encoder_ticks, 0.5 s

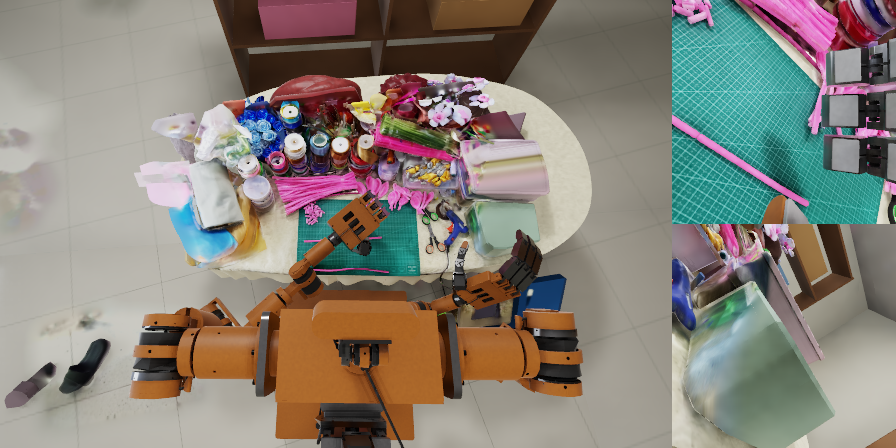R joints 100 -82 -139 -56 -114 128 151, 328 -437 143, 93 -1 -36, 1 100 1, 114, tips -129 -30 147, -226 -162 111, -203 -194 109, -177 -221 95. L joints -90 -91 -43 89 -139 -4 -26, 407 -61 74, 6 10 -99, 100 -5 6, 47, tips -135 60 128, -141 113 127, -118 141 127, -93 165 115. Camera -3 45 1271, 34 0 -94, 0 -100 0
3183,1120,463,1405,754,3508,3763,114,-129,-30,147,-226,-162,111,-203,-194,109,-177,-221,95,1019,1009,1555,3064,464,2003,1754,47,-135,60,128,-141,113,127,-118,141,127,-93,165,115

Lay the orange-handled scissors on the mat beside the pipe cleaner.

3183,1120,463,1405,754,3508,3763,114,-129,-30,147,-225,-162,112,-203,-194,109,-176,-221,95,981,1292,1585,3329,377,2106,1638,51,-135,59,129,-146,117,127,-122,145,127,-97,169,116
